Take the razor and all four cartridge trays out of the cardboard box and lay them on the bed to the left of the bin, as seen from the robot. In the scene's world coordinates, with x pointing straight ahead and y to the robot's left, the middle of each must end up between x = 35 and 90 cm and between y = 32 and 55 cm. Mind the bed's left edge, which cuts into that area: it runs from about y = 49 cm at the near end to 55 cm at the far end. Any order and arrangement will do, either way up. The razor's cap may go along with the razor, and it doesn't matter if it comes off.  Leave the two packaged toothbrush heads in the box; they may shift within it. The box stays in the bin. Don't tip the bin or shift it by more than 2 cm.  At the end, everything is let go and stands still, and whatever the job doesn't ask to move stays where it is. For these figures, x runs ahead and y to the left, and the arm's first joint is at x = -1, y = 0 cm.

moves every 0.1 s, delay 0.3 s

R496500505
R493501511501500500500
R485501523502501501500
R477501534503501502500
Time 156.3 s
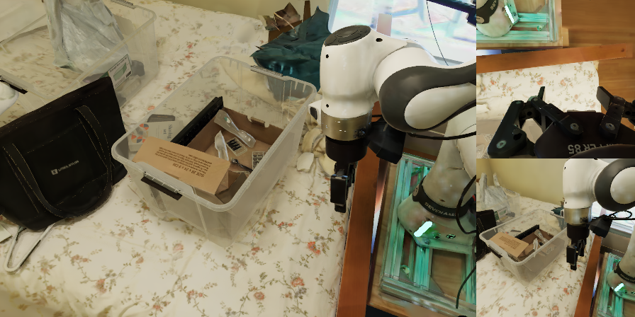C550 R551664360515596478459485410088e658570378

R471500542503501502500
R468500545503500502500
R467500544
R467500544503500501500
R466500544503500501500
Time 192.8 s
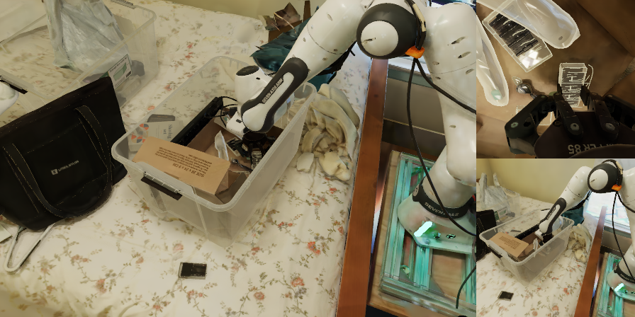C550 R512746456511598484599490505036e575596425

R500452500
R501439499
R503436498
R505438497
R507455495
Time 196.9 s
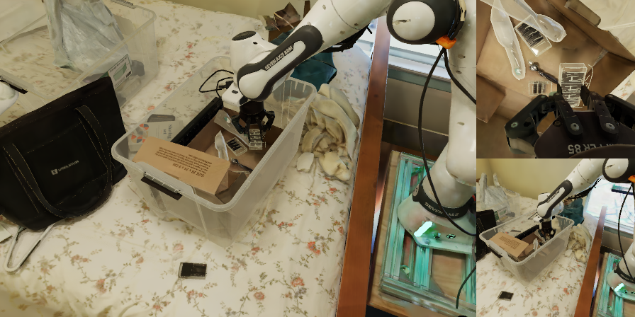C550 R509718457511598483599489503035e585583418

R498432451504514500490
R501440451504514500490
R504452456504513500490
R506460460504512500490
R506463456504514500490
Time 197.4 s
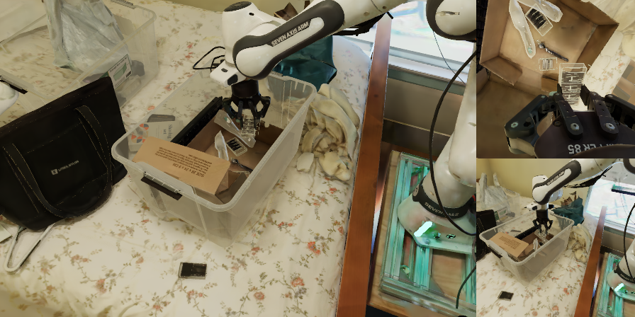C550 R503692444509598484599489488035e594574407

R505462450503516500490
R505465448503516500490
R506470449503515501490
R508475454503514501490
R509481455503514501490
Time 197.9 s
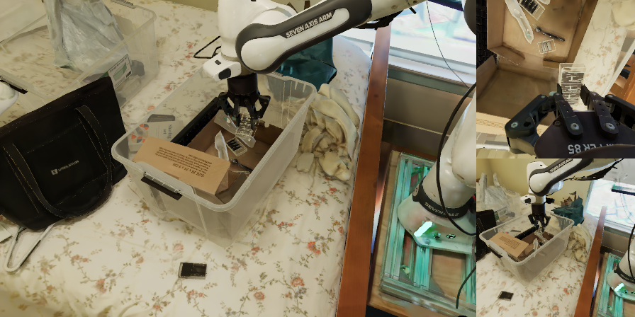C550 R500676427507599486595490472035e602569398

R509485455503514501490
R509488455502514501490
R509491454502514501490
R509493454502515502490
R509494456503515502490
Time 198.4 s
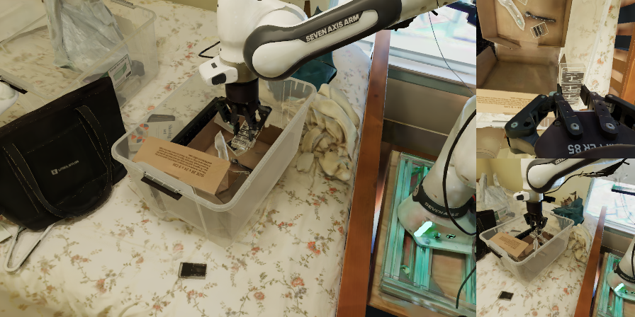C550 R499667409504599487590491456035e609567391

R508497456503515503490
R506500456503515504490
R505502456503515504490
R505506456502516504490
R504508457502516505490
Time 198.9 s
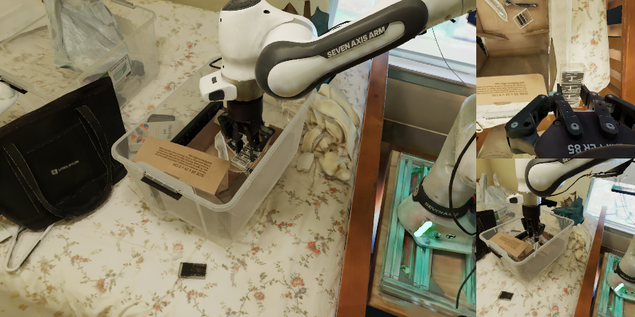C550 R500664390503599487581490442035e613565387

R504509458502516505490
R503513459502516505490
R502516460502516504490
R501518461502516504490
R499522463501515504490
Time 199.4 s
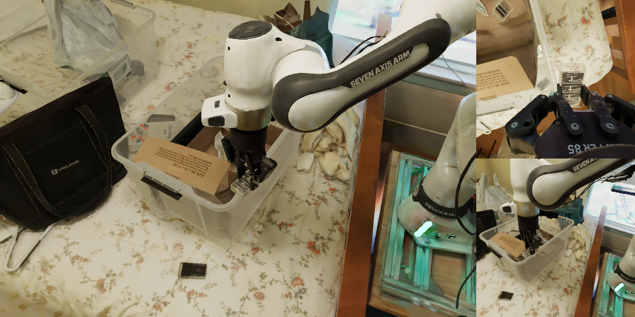C550 R501666372499599488569492429035e615565383

R497527464501515504490
R495531466501515504490
R494536469501514504490
R493539471501514503490
R492540473501513503490
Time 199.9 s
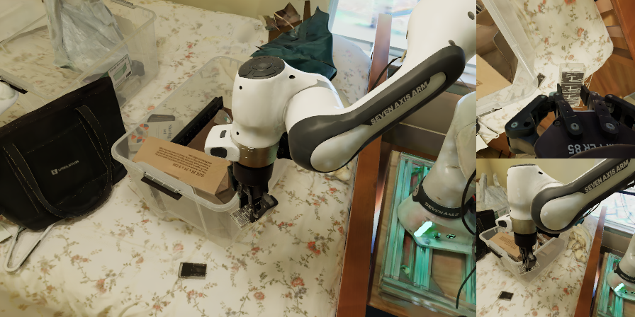C550 R501673356495599488555493417035e614566381

R491542475501512503490
R491543476501512503490
R492544477500512503490
R492545477500511503490
R492546477500511504490
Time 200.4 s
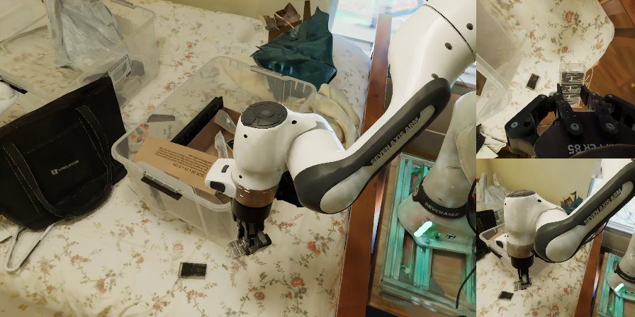C550 R499686344492599489540493409035e605568381

R492546479500511504490
R491547480500510503490
R491547481499510503490
R488547481499509503490
R489534486500506503490
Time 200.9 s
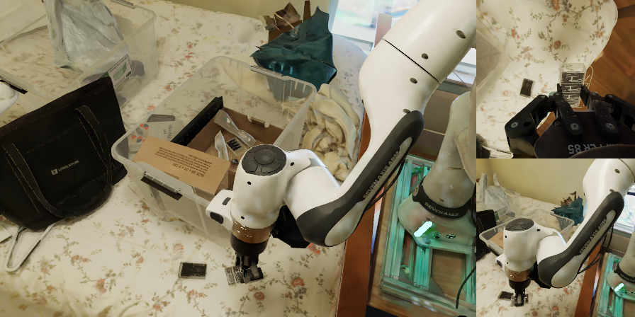C550 R497701335490599489526492404035e593572382

R489534486500506503490
R488536486500507503490
R488542484499507503490
R490533487500505503490
R491536487500504503490
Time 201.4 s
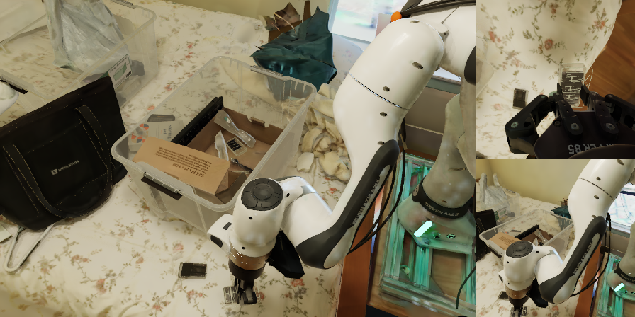C550 R495716330488599489516491402035e582579379

R490538488500505503490
R491541489500504503490
R493540490500503503490
R493535491500502503490
R494529494500501503490
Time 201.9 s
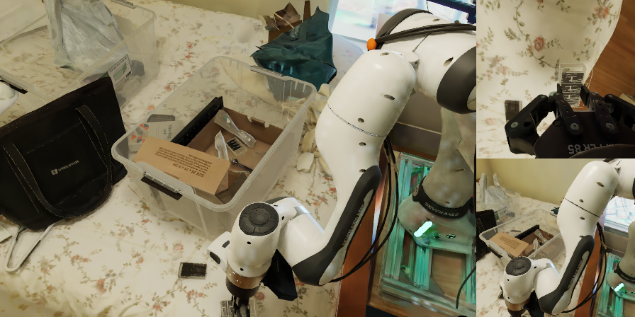C550 R493729326487599489507490401035e573587375

R494523496500501503490
R495518497500500504490
R496514498501499504490
R497512498501499503490
R498511497501499503490
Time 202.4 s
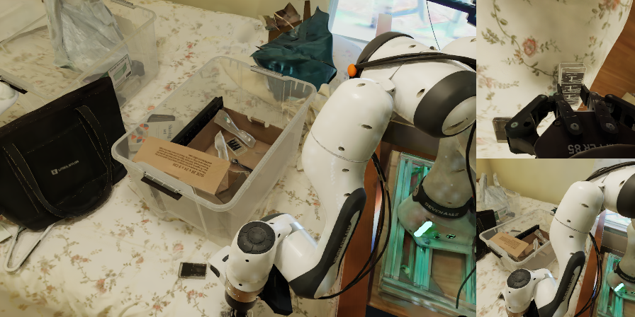C550 R492741324487598489503489401035e567594371

R498509497501499503490
R500506499501499503490
R502502500500499503490
R502500501500498503518
R502499501500498503518
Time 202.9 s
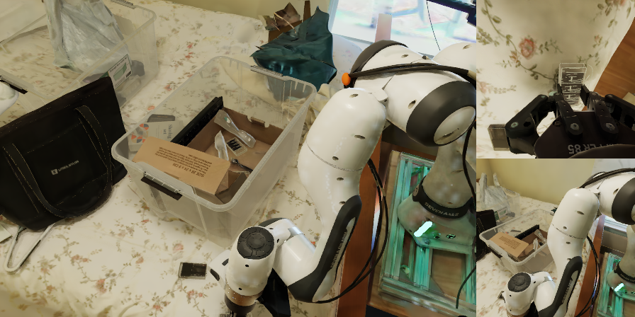C550 R492745323487598489503489401035e565597369

R502499501501498503518
R502500501501498503512
R502500501501498503500
R503500501
R504500501
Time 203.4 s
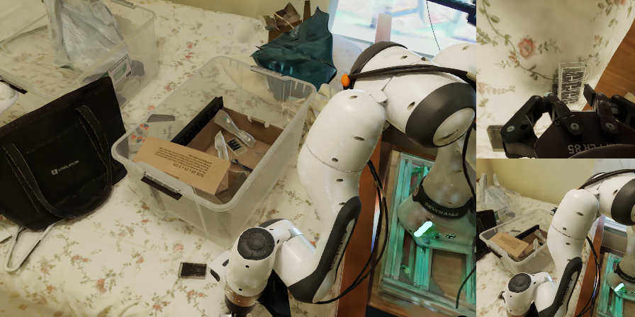C550 R491745323486598489503489401052e565598369

R503499500
R502498500
R501497501
R500497501
R500497502
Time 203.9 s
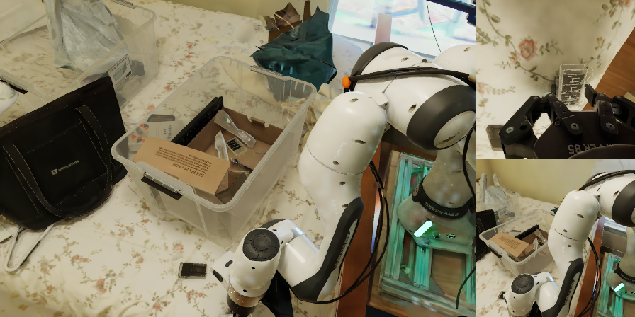C550 R492746323484598489505490401053e565598368

R500497501
R501498501
R501498501
hold
hold
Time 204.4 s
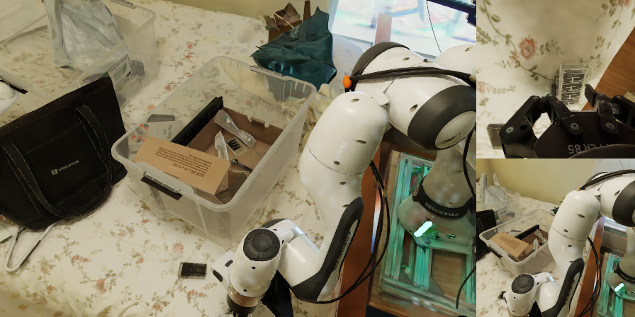C550 R492746323484598489505490401053e565597368

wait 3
R500494500
R500488500
R501471502500502499500
R503457504499503498500
R507440512498507497500
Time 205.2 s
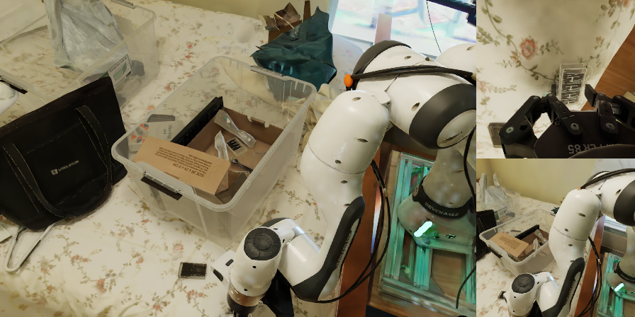C550 R492745323483598489505490401053e566596369

R512429519497511495500
R516424528496515494534
R520423534496518493534
R522425538495519493532
R523428540495520493523
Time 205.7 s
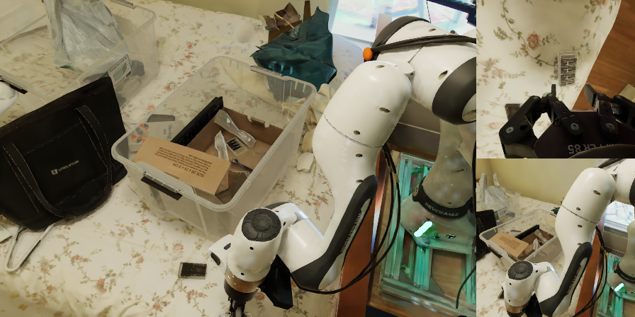C550 R491728326483598489496488401055e574587373

R523431542495521493515
R522433543495522493506
R520439543495521493500
R518444541495521493500
R514454538495519494500
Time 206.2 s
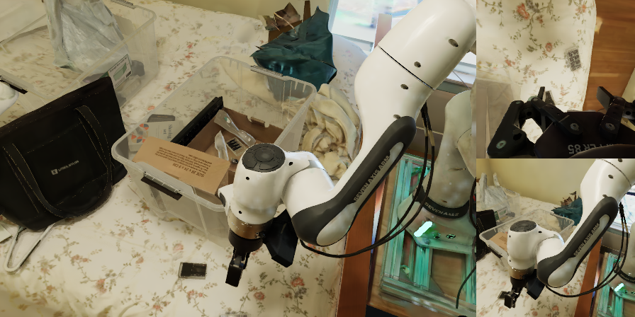C550 R495701342488598488467484407088e595572381

R511462535495517495500
R508469535495516495500
R505473536495515495500
R503475535495515495500
R500478536495514496500
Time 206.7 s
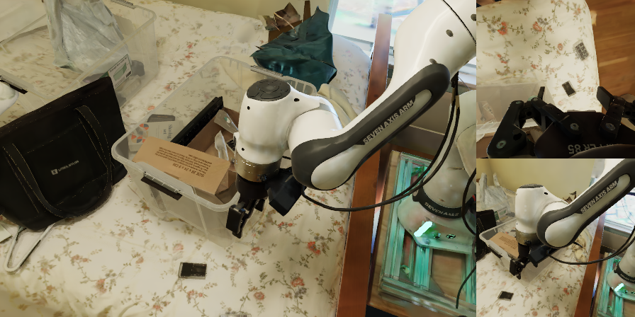C550 R500682359491599487444484419088e612566382

R497479537495514496500
R495480536495513496500
R492482538494512496500
R490484538494512496500
R489487538494512496500
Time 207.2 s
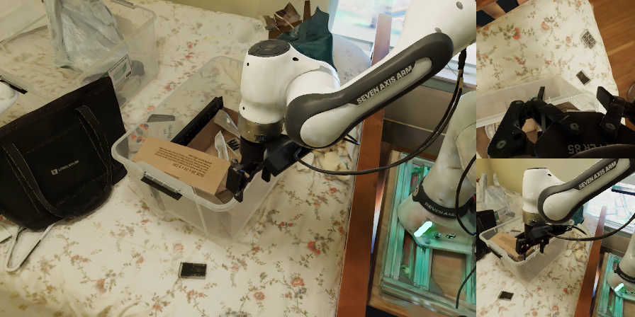C550 R503675375493599486429485432088e618565384

R487491539494512496500
R485495539494511495500
R484498539494511495500
R482503540493511495500
R480507541493511495500
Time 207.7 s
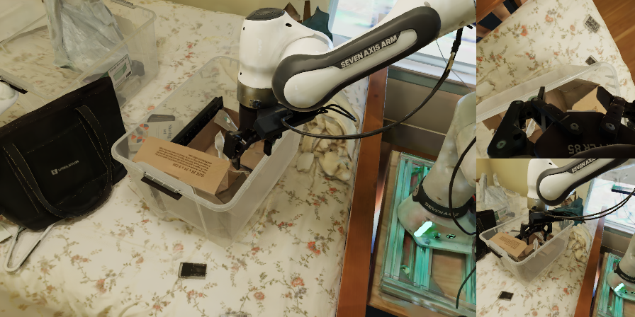C550 R503670393495598484418486444088e618565386

R480510541494511495500
R479515540494511495500
R479520539494512495500
R480522537494512495500
R481527535494512495500
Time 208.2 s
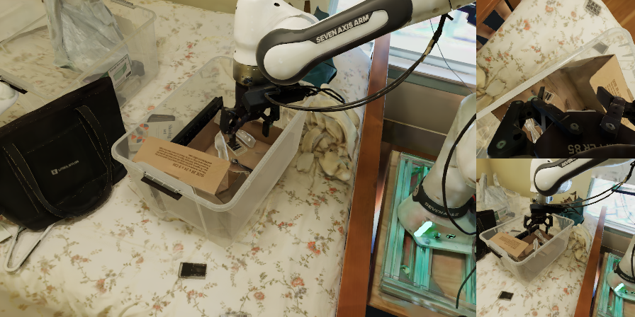C550 R502671410497598480410489458088e612566391

R481531533494511496500
R481533531494511496500
R481537529494511497500
R480540527494511497500
R480542526495511498500
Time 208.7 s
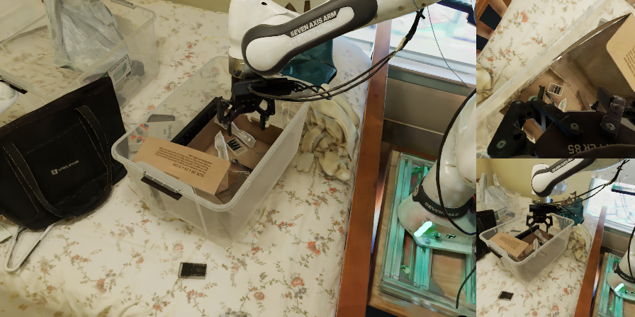C550 R500680424500597478404493473088e603569397

R479545525496511498500
R480548523496511499500
R480548521497511499500
R481550520497510499500
R482551519497510499500
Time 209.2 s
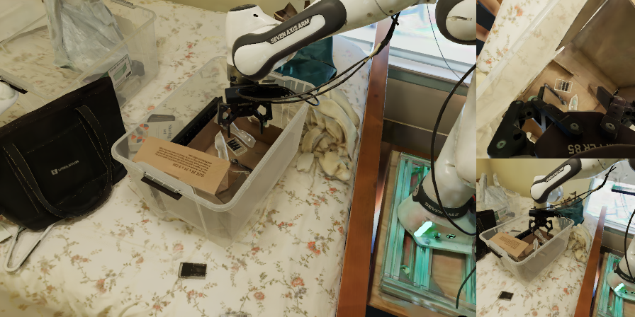C550 R500693434502596474401498486088e594574404

R482550517497510499500
R483551515497509499500
R483551514497509500500
R483539510498506501500
R484537508498506501500
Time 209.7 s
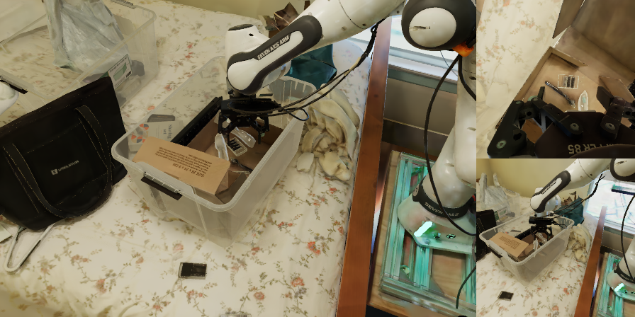C550 R499710440503596472400502498088e585580409

R484533506498505501500
R485532505498505501500
R485526504498504502500
R486524504499503502500
R486522503499503502500
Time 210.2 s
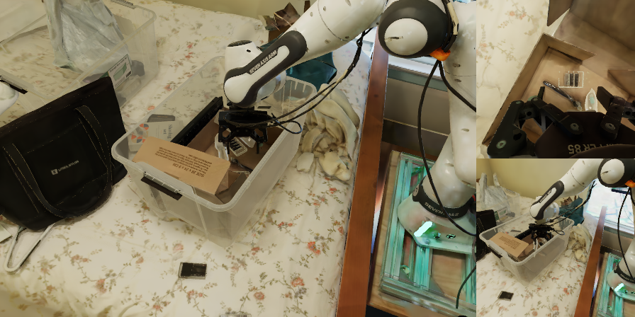C550 R499723442503595470400505504088e578586413

R486520502499502502500
R486520501498502502500
R486519500498502502500
R486518500498502502500
R486518499499502503500
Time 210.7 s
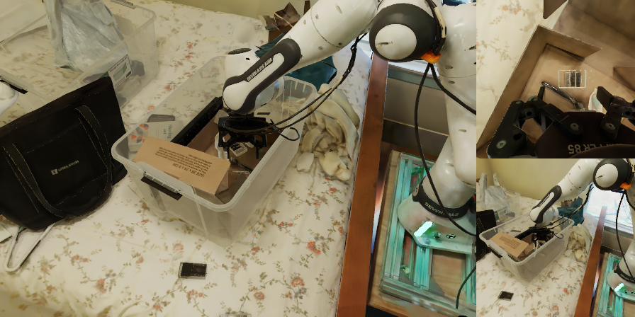C550 R499729443503595470400505506088e576590415

R486517499499501503500
R486515498499501503500
R486512498499501503500
R486510498498501503500
R486509498498501503500
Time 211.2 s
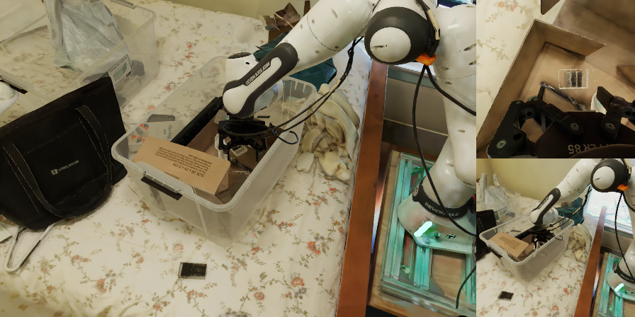C550 R499732443503595470400506508088e574591415

R486509498498501503500
R486509498
R488508499
R492507500
R496504501
